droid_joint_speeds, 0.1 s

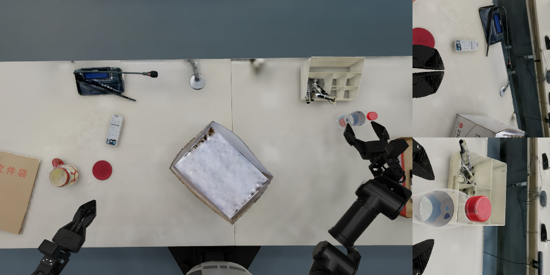R joints -21 -23 -31 -73 14 33 51, 568 -568 130, 82 7 -57, 8 -100 0, 92. L joints 40 12 62 -141 12 45 -68, 264 444 245, 75 -31 -59, -38 -92 0, 0. Camera 474 30 1172, 3 1 -100, 0 -100 -1

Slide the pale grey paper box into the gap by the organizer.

[0.16, 0.02, -0.08, -0.32, 0.00, 0.17, 0.10, 0.00, 0.24, 0.13, 0.02, -0.01, 0.41, -0.06, 0.36, 1.00]
